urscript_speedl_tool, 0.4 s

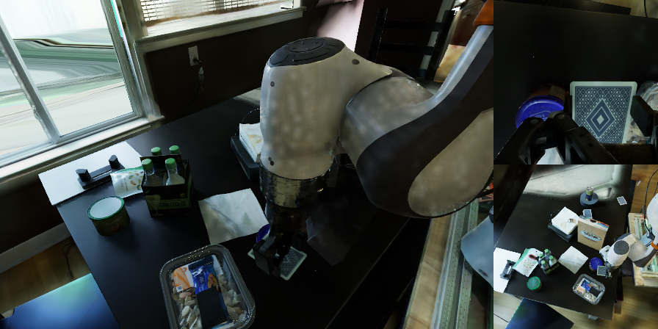R 53 409 285, 0 100 4, -66 3 -75, 62. Camera 545, -2 59 81, 100 4 0

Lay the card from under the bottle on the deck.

speedl(in_tool([-0.059, -0.127, -0.228, 0.00, 0.00, 0.44]), a=5)
rq_move(76)
